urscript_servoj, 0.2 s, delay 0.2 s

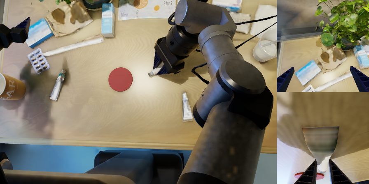R joints -54 -32 53 -37 -96 74 -30, 341 -158 12, -24 40 -88, -86 -52 0, 22. L joints -8 9 8 -138 14 84 93, 436 229 264, 80 -10 -59, -13 -99 -1, 103. Camera 154 -207 846, 13 13 -98, 1 -99 -13
servoj([-0.9366, -0.5517, 0.9214, -0.6395, -1.6672, 1.2960, -0.5234]) # right
rq_move(200) # right
servoj([-0.1319, 0.1526, 0.1377, -2.4064, 0.2401, 1.4673, 1.6164]) # left
rq_move(0) # left

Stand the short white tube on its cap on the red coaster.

servoj([-0.9088, -0.6489, 0.9206, -0.8530, -1.6609, 1.3038, -0.4111]) # right
rq_move(213) # right
